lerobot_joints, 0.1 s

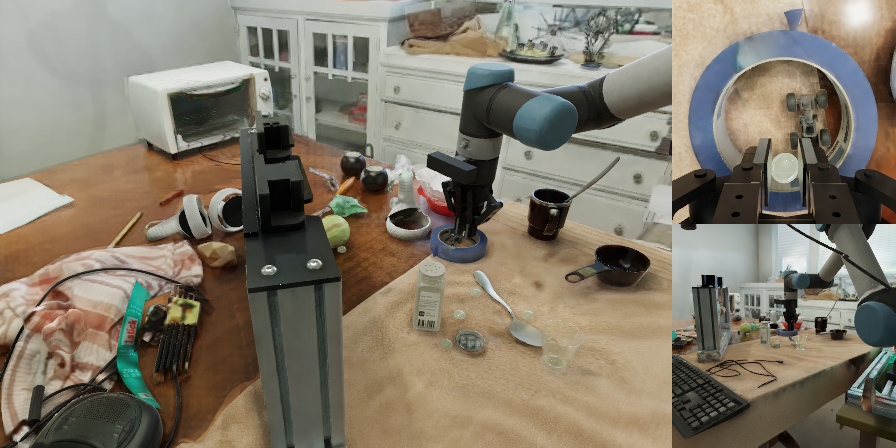R joints -200 -52 85 -124 -90 -100, 698 -108 40, 1 0 -100, 99 -16 1, 15. Camera 316 595 498, 63 -59 -51, -69 -72 -2
{"j1.pos": -199.8, "j2.pos": -51.7, "j3.pos": 84.9, "j4.pos": -123.6, "j5.pos": -89.9, "j6.pos": -100.4, "grip.pos": 18}

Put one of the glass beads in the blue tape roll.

{"j1.pos": -199.7, "j2.pos": -52.0, "j3.pos": 85.2, "j4.pos": -123.6, "j5.pos": -89.9, "j6.pos": -100.2, "grip.pos": 35}
